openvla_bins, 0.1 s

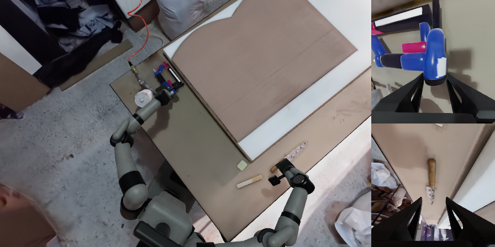R 543 237 984, 29 1 96, -62 -76 19, 51. L -123 -189 1151, 4 -15 99, 54 83 11, 48. Camera 1128, 0 -18 -98

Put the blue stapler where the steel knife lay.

128 128 128 128 128 128 147 133 137 126 129 129 131 8
